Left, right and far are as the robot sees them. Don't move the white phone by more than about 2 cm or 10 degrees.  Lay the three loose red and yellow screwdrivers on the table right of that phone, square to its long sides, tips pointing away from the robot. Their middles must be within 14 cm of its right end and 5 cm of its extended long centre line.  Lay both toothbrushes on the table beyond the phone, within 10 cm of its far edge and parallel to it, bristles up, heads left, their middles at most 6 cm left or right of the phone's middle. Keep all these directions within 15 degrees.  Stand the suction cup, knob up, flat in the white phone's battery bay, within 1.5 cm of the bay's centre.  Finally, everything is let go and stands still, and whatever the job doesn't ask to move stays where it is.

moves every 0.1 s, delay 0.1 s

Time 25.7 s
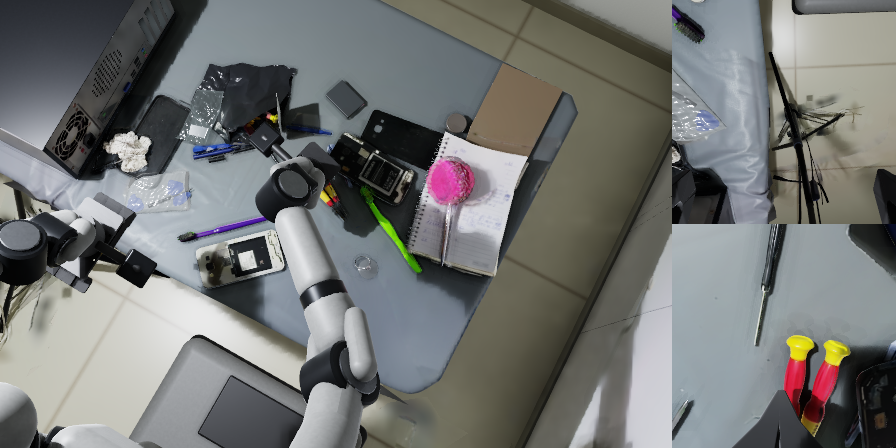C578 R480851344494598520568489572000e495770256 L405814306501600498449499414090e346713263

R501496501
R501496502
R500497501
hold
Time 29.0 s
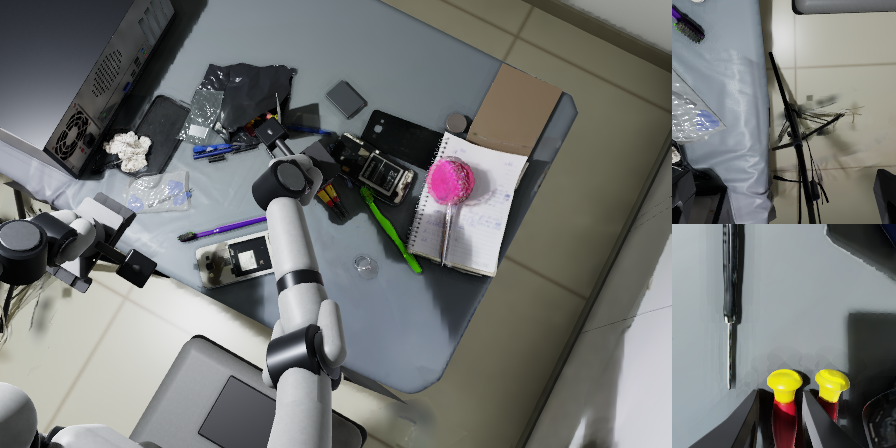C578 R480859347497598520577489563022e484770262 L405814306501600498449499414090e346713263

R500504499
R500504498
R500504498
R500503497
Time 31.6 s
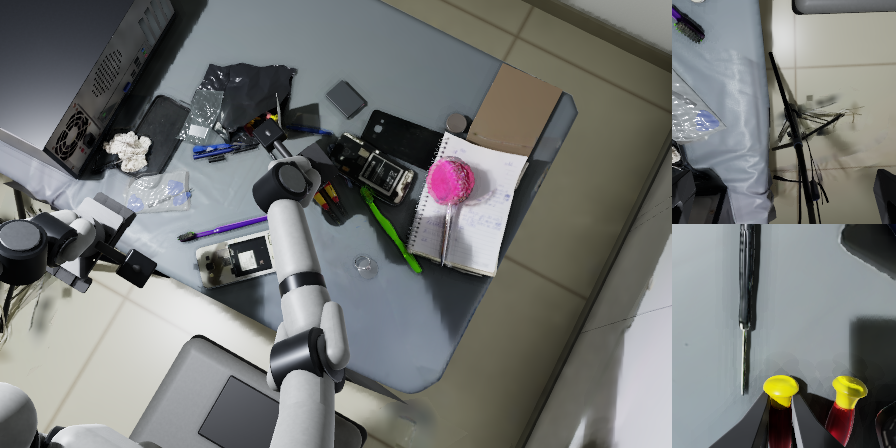C578 R478859346494598521577491563011e485771261 L405814306501600498449499414090e346713263

R508497498499501498491
R508495499
R508489500
R508484501
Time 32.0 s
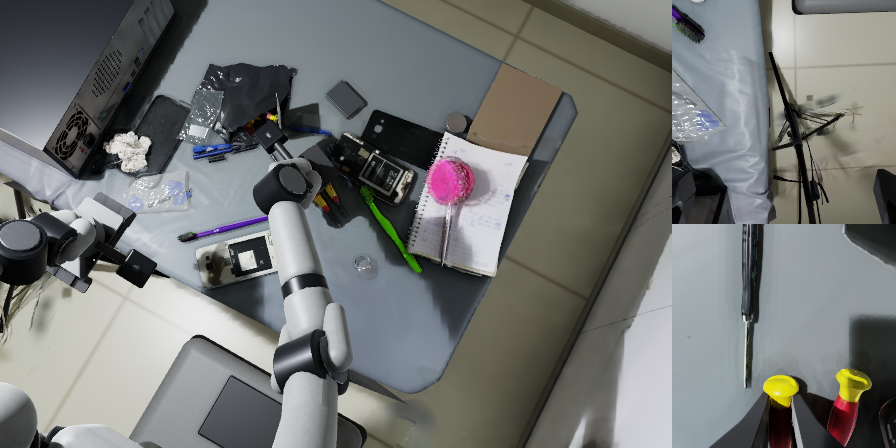C578 R479859345495598520578491562011e487771260 L405814306501600498449499414090e346713263

R508475498501493498490
R506465496502486498490
R509472500502490498490
R513486503502498498490
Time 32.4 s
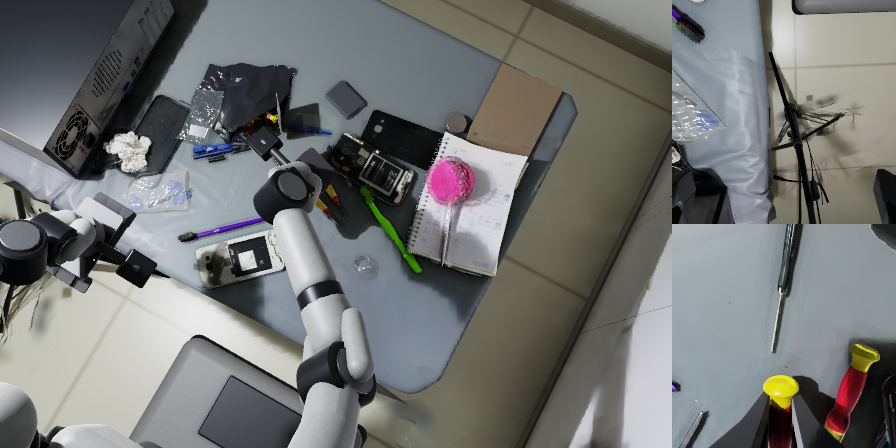C578 R479852342493598519570492570011e494771256 L405814306501600498449499414090e346713263

R506493504
R502494504
R501492505
R501491506
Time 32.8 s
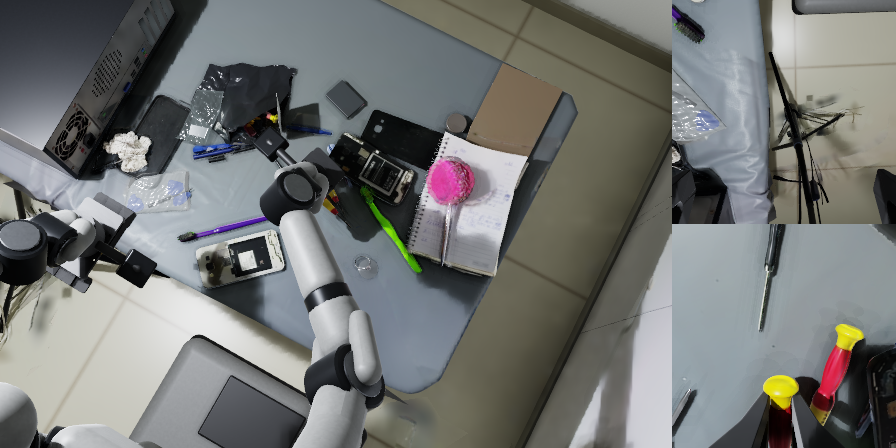C578 R481852341494598518570491571011e496770255 L405814306501600498449499414090e346713263

R500493505
R502495504
R501497503
R500498501
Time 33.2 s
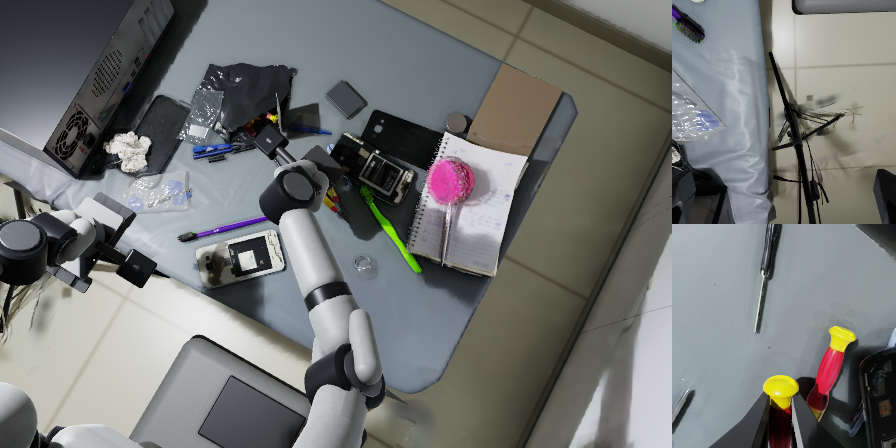C578 R481851342494598519570490571011e497770255 L405814306501600498449499414090e346713263

hold
hold
hold
hold
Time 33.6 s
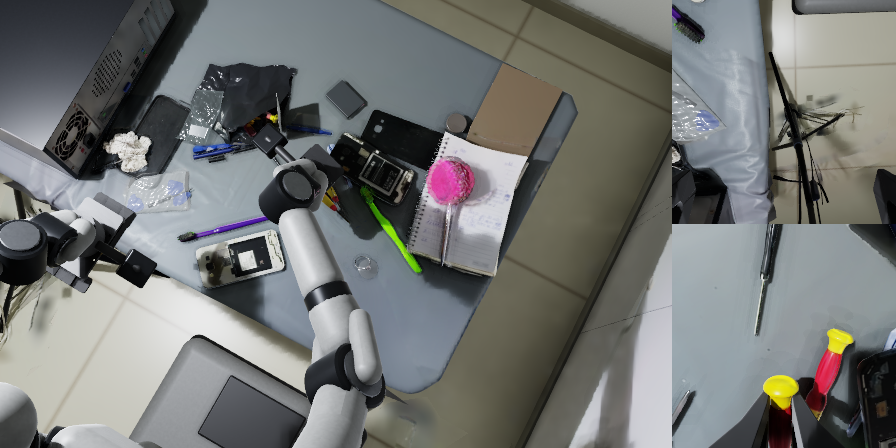C578 R481850342494598520570490571011e497769255 L405814306501600498449499414090e346713263

R502497493499489500490
R503494487498479500490
R507495481498472500490
R509497479498468501490
R510499478497466500490
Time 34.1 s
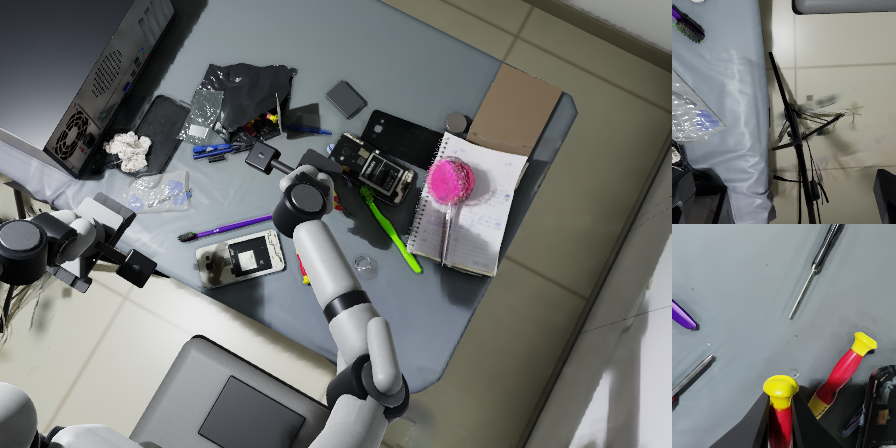C578 R480848337486598515543492590011e505765251 L405814306501600498449499414090e346713263

R512499480497466499490
R508498482497465499490
R506500482497466499490
R508501482497466498490
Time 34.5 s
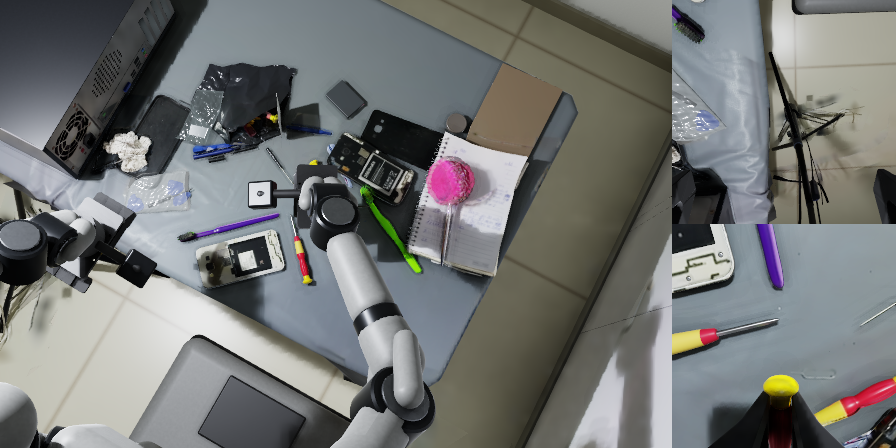C578 R481847330481598503493495600011e511760248 L405814306501600498449499414090e346713263

R508502481497466498490
R507501482497466498490
R505501484497466498490
R502500486498465498490
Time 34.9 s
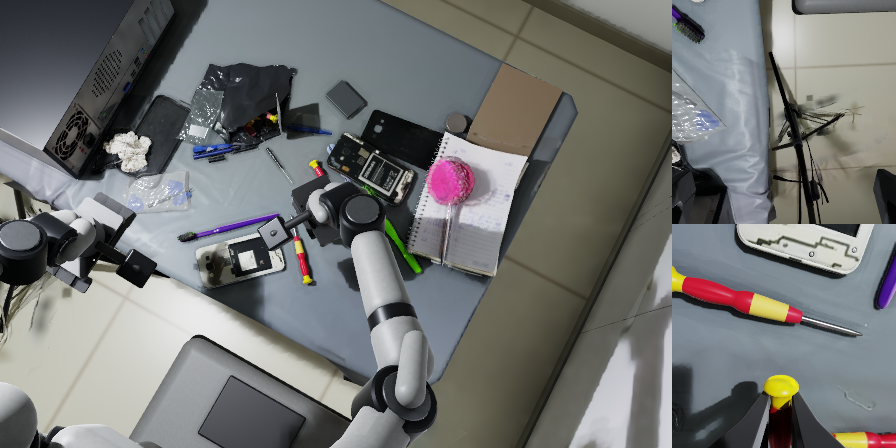C578 R485848321485598490445500584011e511758249 L405814306501600498449499414090e346713263

R499500486498465498490
R500501485498465497490
R501501485499465497490
R499503485500465499490
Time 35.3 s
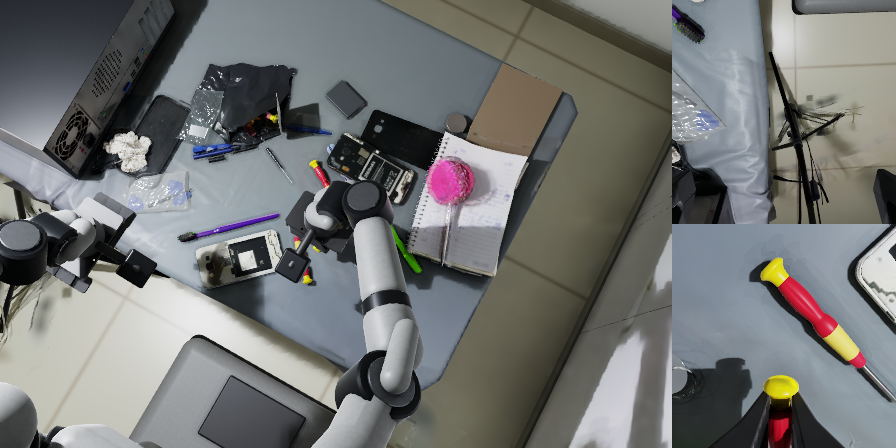C578 R487849315498598482411506545011e506758253 L405814306501600498449499414090e346713263

R499504484499465499490
R499509484499469499490
R496513484499471499490
R494517490499480501490
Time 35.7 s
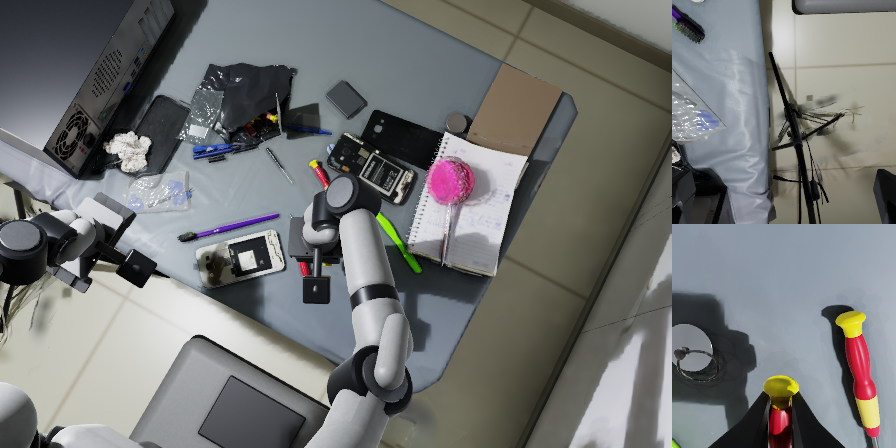C578 R489850309512598484401512499011e504760254 L405814306501600498449499414090e346713263

R495521494499489501490
R496518495499495501490e493505502
R492513495499498502490e493496504
R496505503
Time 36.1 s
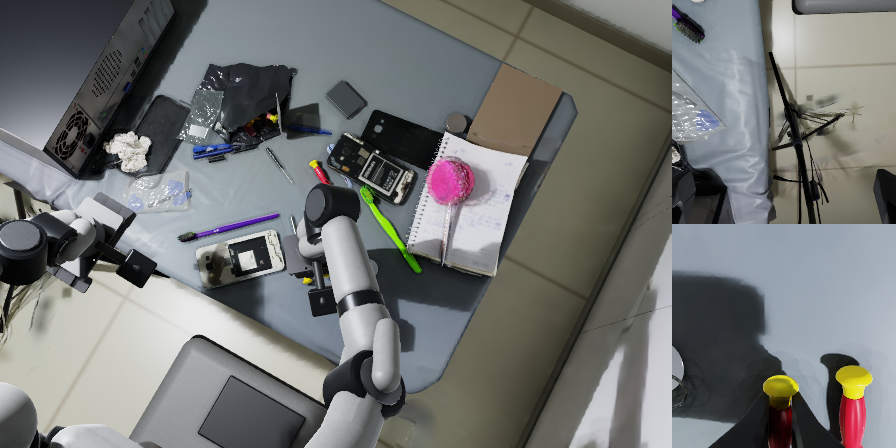C578 R488858306513598484402510483011e502766253 L405814306501600498449499414090e346713263

R500502505
R497504501
R497503500
R496503499e496494504
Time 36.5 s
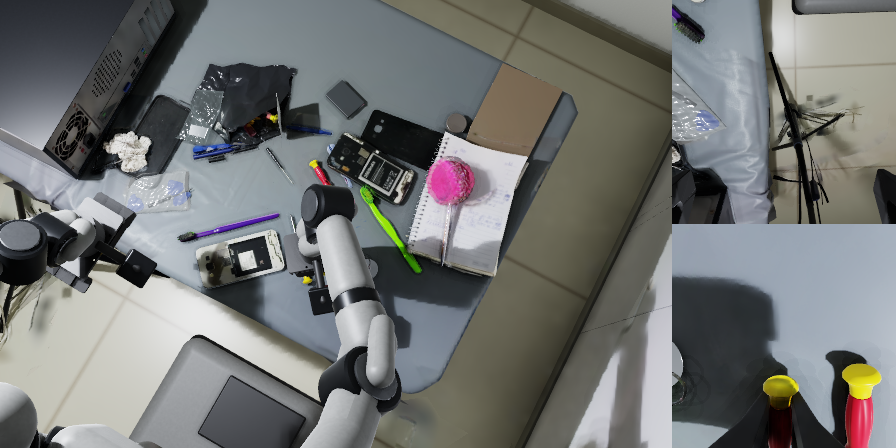C578 R489858307515598486402512483011e501765254 L405814306501600498449499414090e346713263

R496502500e496493504
R497501500
R497501500
R496501499
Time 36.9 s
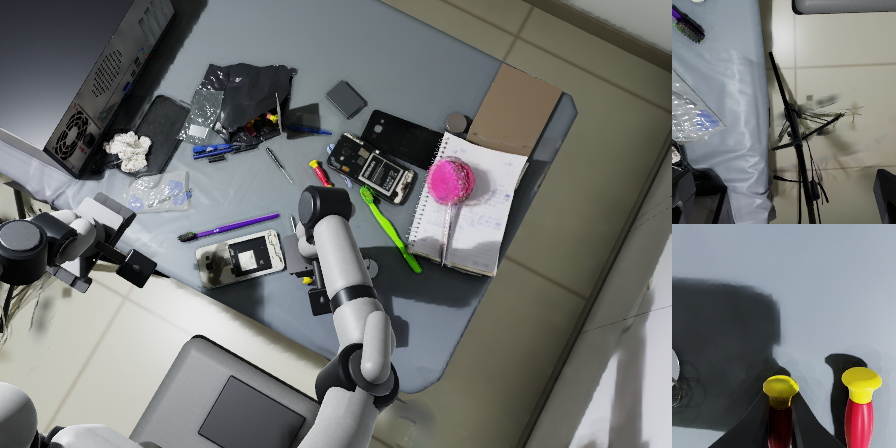C578 R489859307515598486402512483011e500764255 L405814306501600498449499414090e346713263

R497501499
R498501499
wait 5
R500500500500500501516
R500500500500500500516
R502497500500500499514
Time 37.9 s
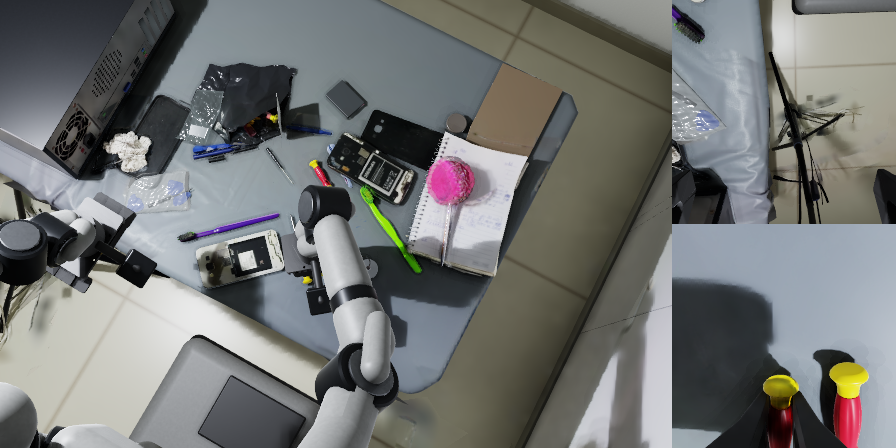C578 R487859307512598485402510483018e500763255 L405814306501600498449499414090e346713263

R501494500
R503484501501503500500e505481501
R505476502501505500500e509474499
R518472505504518499500
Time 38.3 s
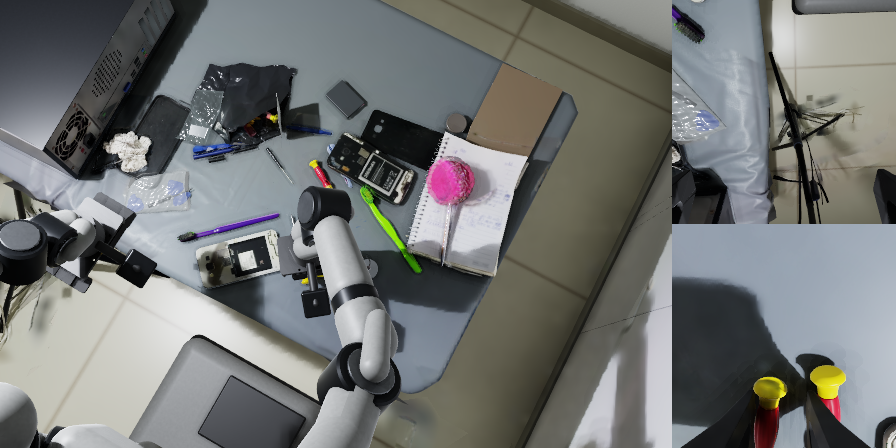C578 R485856305510598484401508486026e502760254 L405814306501600498449499414090e346713263

R524476504506529500500
R535486498505534499500
R537493498505535499500
R535497497506535499500
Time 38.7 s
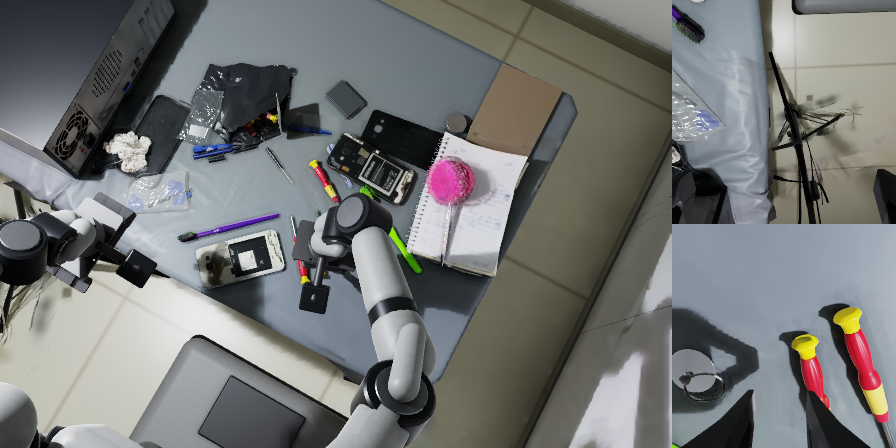C578 R494849307501600490406504534026e513752247 L405814306501600498449499414090e346713263

R531500497506534499500
R530505496505531498500
R527509496504529498500
R516516495502520499500
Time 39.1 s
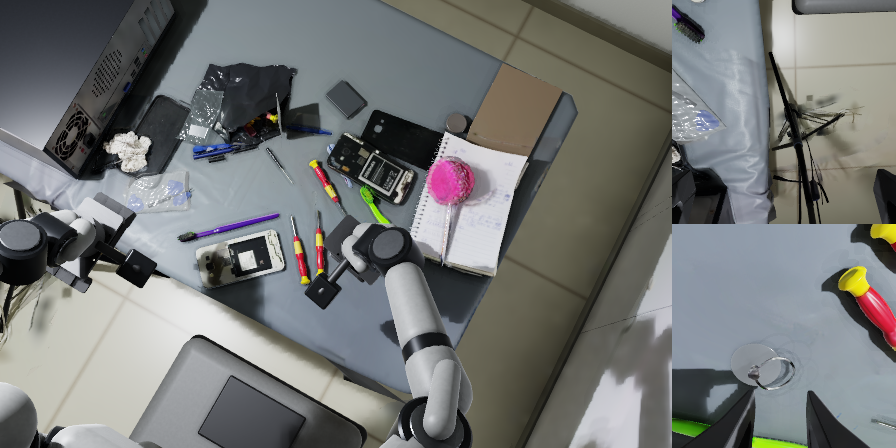C578 R505849308499600500431500573026e521750238 L405814306501600498449499414090e346713263

R507521494501512499500
R502514497500506500500
R500504499
hold
